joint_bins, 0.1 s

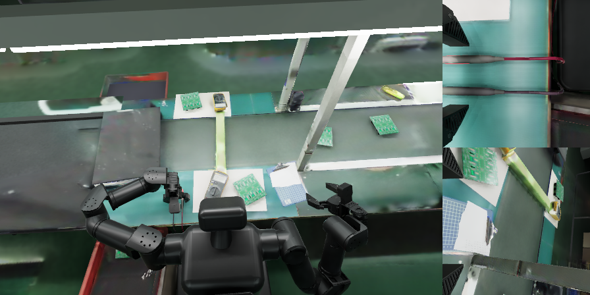R joints 25 -20 -76 -154 -1 75 96, 267 -439 231, 75 34 -56, 39 -92 -3, 108. L joints -78 65 -92 -121 -27 -29 -77, 333 220 16, 11 0 -99, -1 100 0, 80. Camera -199 1 1319, 55 -2 -83, -6 -100 -1

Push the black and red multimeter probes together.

128 128 128 128 128 128 128 255 128 128 128 128 128 128 128 92
